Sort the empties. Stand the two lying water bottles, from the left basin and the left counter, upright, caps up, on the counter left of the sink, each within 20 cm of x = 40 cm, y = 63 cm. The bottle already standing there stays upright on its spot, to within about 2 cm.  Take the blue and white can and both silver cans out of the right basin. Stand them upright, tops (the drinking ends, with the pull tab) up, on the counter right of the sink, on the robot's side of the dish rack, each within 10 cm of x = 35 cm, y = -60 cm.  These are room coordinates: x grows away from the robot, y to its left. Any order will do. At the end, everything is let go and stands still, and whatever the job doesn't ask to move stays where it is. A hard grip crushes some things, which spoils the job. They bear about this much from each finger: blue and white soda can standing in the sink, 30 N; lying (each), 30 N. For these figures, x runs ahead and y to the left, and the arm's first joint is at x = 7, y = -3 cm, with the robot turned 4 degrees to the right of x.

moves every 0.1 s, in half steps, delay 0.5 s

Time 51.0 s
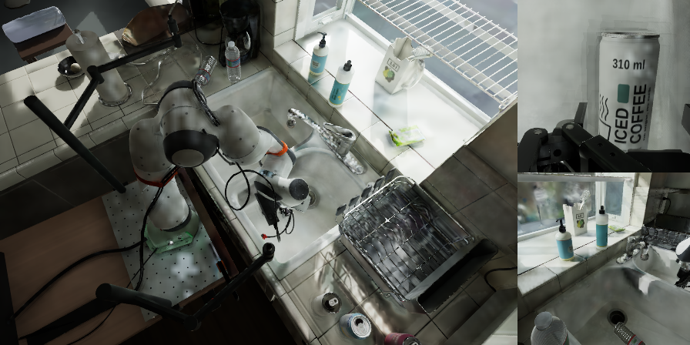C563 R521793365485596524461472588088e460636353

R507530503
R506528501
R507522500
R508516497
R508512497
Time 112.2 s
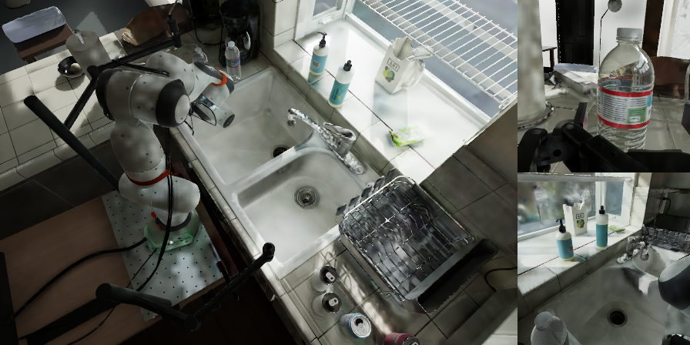C563 R409723486428498569569499572088e434632367

R521492481495496503500
R517492486
R512496489
R509498492
R507498493
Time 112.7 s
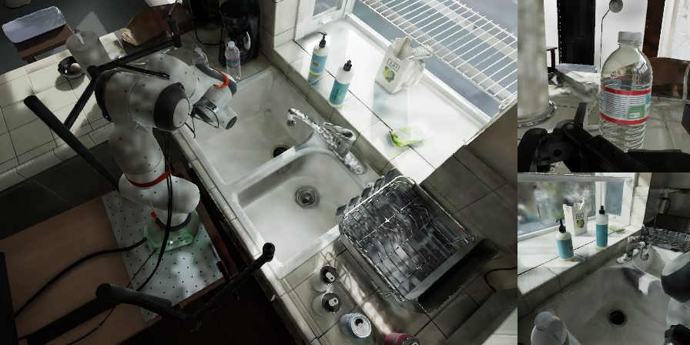C563 R411723483428498569569498572088e434631365

R507498496
R507498496
R508498497
R506498498
hold
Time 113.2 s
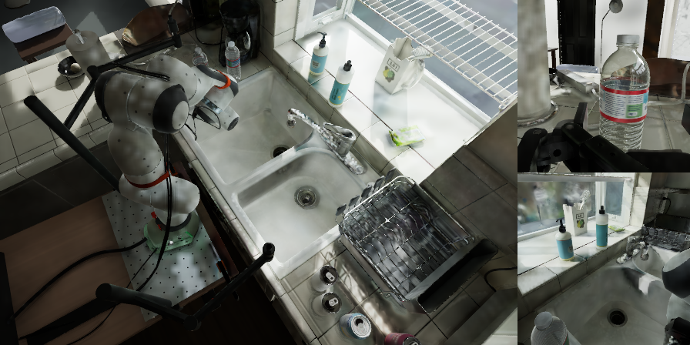C563 R413722481428498569569499572088e434631363

hold
R501500504
R501500504
R501500504
hold
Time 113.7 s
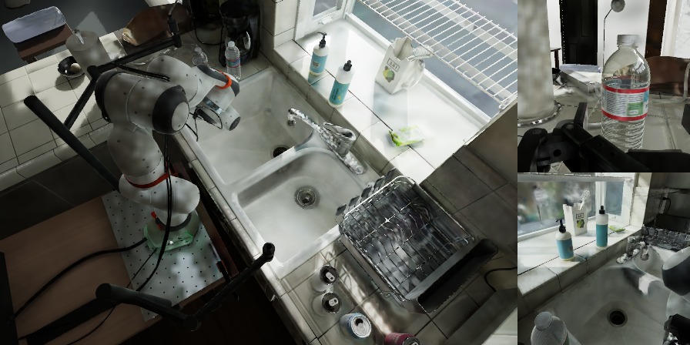C563 R414722480427498568568501573088e434630363

hold
R499504503
R498504501
R498504501
R498504501
R498504501
R498504501
R498504501
R498504501
R498504501
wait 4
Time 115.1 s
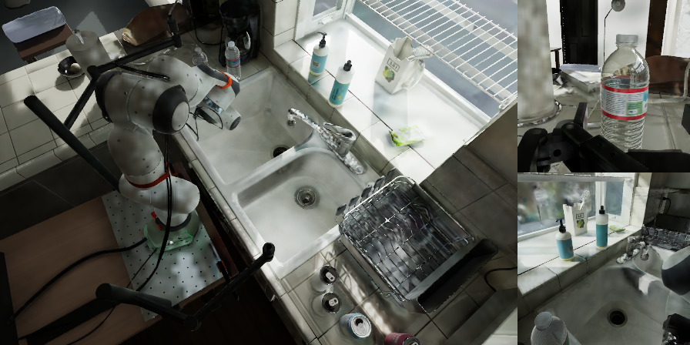C563 R414722480427498568568501573088e434630363

done
